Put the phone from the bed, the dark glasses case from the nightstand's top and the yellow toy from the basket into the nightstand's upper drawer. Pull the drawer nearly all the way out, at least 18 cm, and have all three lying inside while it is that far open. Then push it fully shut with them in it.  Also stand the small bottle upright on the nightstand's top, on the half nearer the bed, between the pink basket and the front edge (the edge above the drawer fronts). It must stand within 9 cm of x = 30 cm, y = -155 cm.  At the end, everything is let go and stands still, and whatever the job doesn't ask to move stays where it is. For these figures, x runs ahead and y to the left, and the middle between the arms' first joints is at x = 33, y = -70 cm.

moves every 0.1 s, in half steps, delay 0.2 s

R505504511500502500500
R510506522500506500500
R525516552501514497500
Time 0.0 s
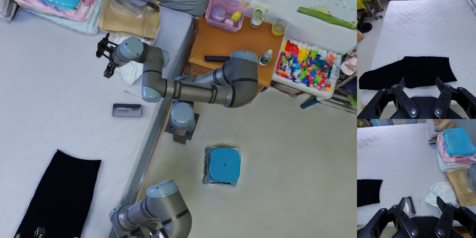C577 R423825389452587514533502594087 L357828198454588516533500594088

R537526580500522496500
R564538616501532493500
R585548644500540491500
R610554659500546491500
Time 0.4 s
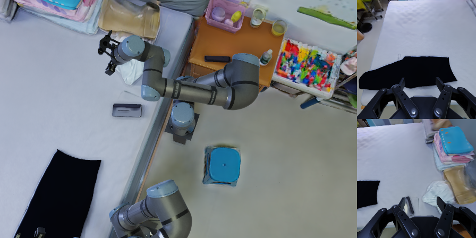C577 R425827394454587517538502593087 L357828198454588516533500594088

R628560666498548490500
R648562662498550490500
R661564656496550491500
R673564644496552491500
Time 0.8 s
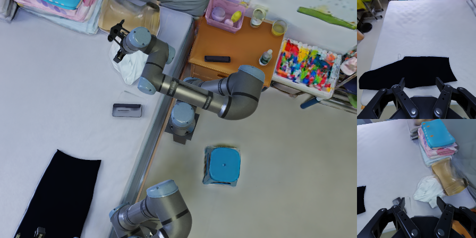C577 R437833412461589525554500584087 L357828198454588516533500594088

R683562633496552491500
R692562618495552493500
R700562606495550493500
R708562590495550493500
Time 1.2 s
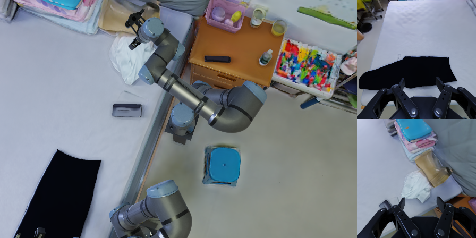C577 R457840430470590531570499571087 L357828198454588516533500594088

R713562576493550494500
R718562559493550494500
R723562544494550496500
R726562527494550496500
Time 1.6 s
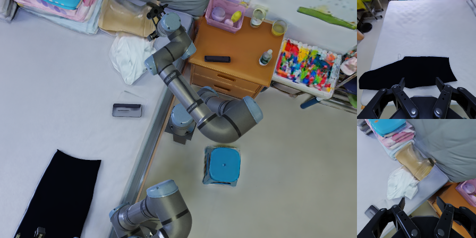C577 R481848442480592534584498555087 L357828198454588516533500594088

R727562513492548497500
R727562494492548497500
R726560481493548499500
R724560462493548499500
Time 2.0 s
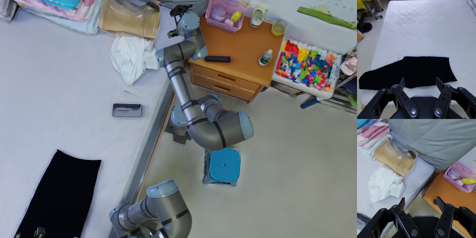C577 R508855446489593535593498536087 L357828198454588516533500594088

R720560449494548501500
R715560431494550501500
R711560418494550501500
R702558404495548502500
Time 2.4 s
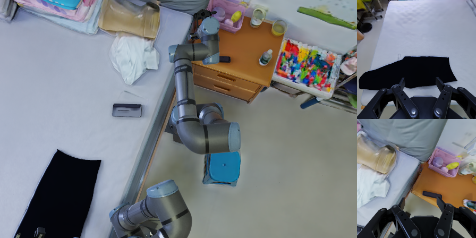C577 R535862443496594533599498517087 L357828198454588516533500594088

R693558393493548503500
R668552395495542502500
R644546399495538502500
R606534418496528502500
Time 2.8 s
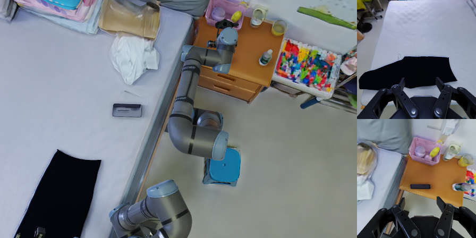C577 R560869433502595531600499497087 L357828198454588516533500594088

R577526437498520501500
R548516459498512501500
R527510477500508500500
R514506487
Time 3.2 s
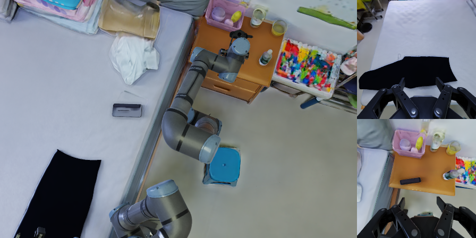C577 R574874422505596529599500484087 L357828198454588516533500594088

R507502495
R503502497
hold
hold
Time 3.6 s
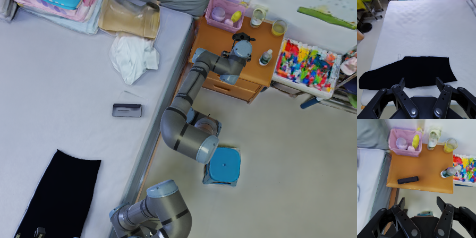C577 R577875420506596529598500481087 L357828198454588516533500594088

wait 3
R500510500499502507460
R502522499499506512460
R505556496497516528460
R508582494496526541490
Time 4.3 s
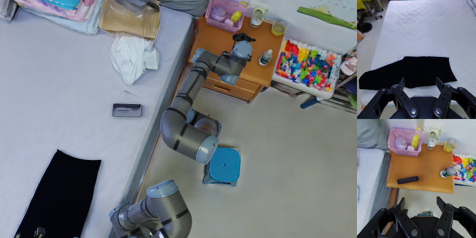C577 R577875420505596529598500481087 L357828198454588516533500594088

R514616487497540558462
R517644479497550573476
R520654471502560584490
R522658466505566592489
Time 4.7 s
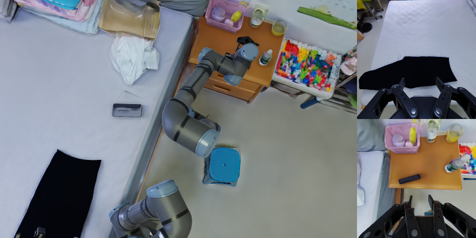C577 R578884419493596527595515471048 L357828198454588516533500594088

R526648460511572594500
R529640457513574595500
R534628454519576592500
R538620453523578591500
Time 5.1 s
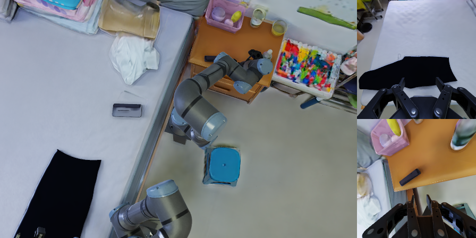C577 R580903415468588534573546449037 L357828198454588516533500594088

R544624456533574588500
R550630460541572587500
R552654475554562577500
R553674487567552567500
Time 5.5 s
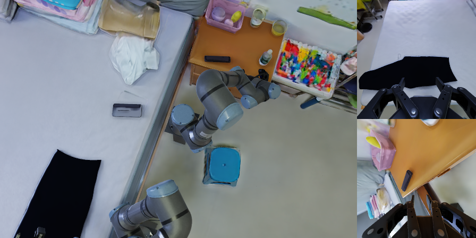C577 R585918410451568554531572438037 L357828198454588516533500594088

R541682504570538544500
R524684514568526525500
R508662518554518509500
R497638517544512500500
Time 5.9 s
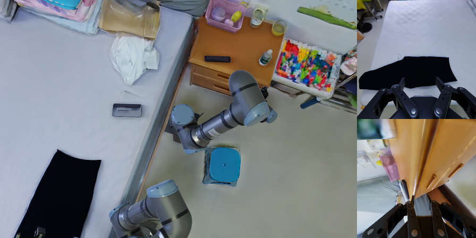C577 R590937409450537578496589455037 L357828198454588516533500594088

R491602515531506497500
R491574510523504497500
R492546508514502496500
R495528504508502499500
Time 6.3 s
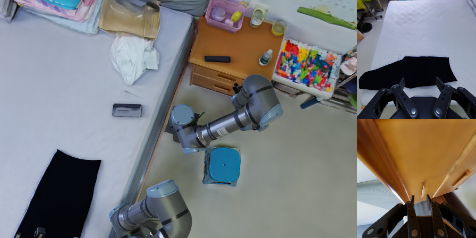C577 R591954411454520587491596474037 L357828198454588516533500594088

R497516503
R499508503
R499504503
hold
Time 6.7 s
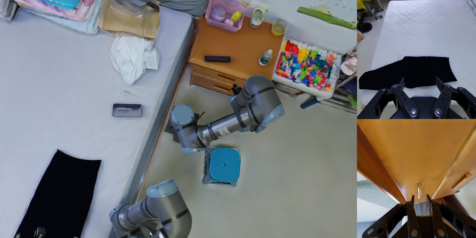C577 R590958411455516588492597478037 L357828198454588516533500594088

hold
hold
hold
hold
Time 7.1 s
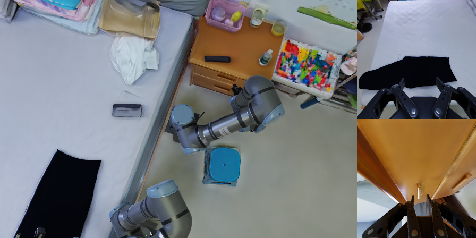C577 R590959411456516588492597479037 L357828198454588516533500594088

hold
R497502508
R493504514
R486506528
R478508540
R475508546
R473508547
R475506542
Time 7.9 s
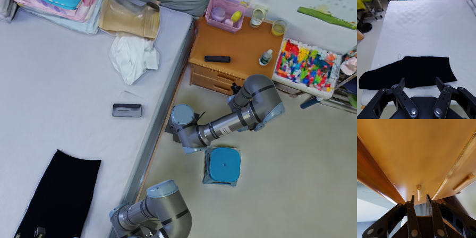C577 R589960414456516588492597479037 L357828198454588516533500594088

R477504537
R483502527
R487502521
R492502512
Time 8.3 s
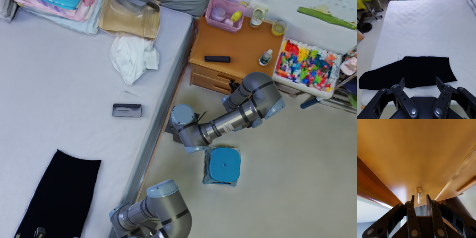C577 R586961420456516588492597479037 L357828198454588516533500594088

R495502509
R497500503
hold
hold
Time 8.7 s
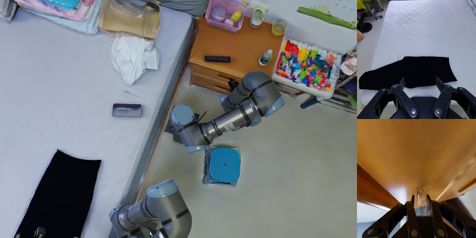C577 R585961422456516588492597479037 L357828198454588516533500594088

hold
hold
R500500500500498500463
R499500498499498498463
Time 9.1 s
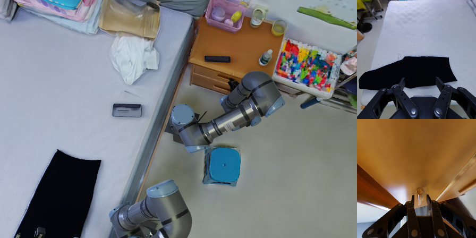C577 R585961422456516588492597479037 L357828198454588516533500594088

R499500498499498498463
hold
R500498496499500498476
R498506490498500501485
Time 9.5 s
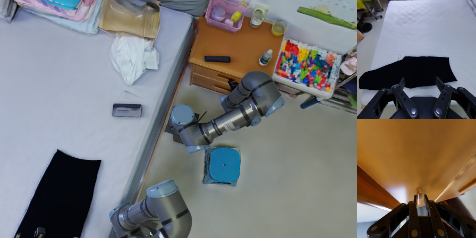C577 R585961422455516588492597479020 L357828198454588516533500594088

R491506475498500501485
R488506464498500501485
R484504450
R480504441
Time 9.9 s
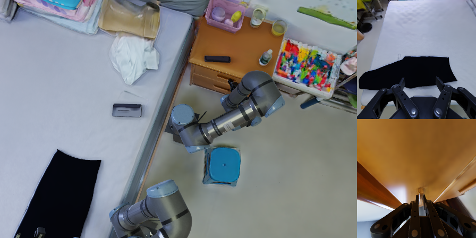C577 R584960421455516588493598479015 L357828198454588516533500594088

R478504435
R476504432
R476504430
R476504430
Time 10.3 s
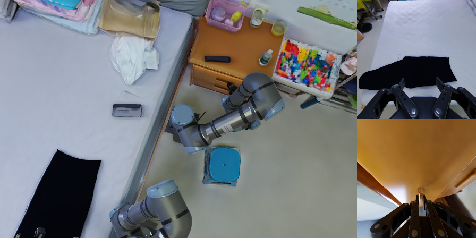C577 R582960414455516588493597479015 L357828198454588516533500594088

R476504430
R476504430
R477504427
R475504424
